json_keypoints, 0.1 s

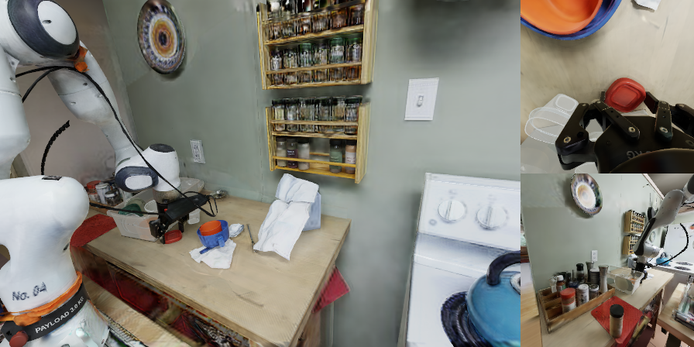R 382 123 10, 2 20 -98, -100 9 0, 74. Camera -91 -590 519, 78 51 -35, 52 -85 -8
{"arm": {"points": [379.8, 99.0, 127.5, 429.2, 118.7, 10.0, 335.3, 127.4, 9.8]}}

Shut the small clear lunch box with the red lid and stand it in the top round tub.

{"arm": {"points": [390.7, 82.7, 186.0, 420.7, 104.3, 68.6, 366.2, 110.6, 68.6]}}
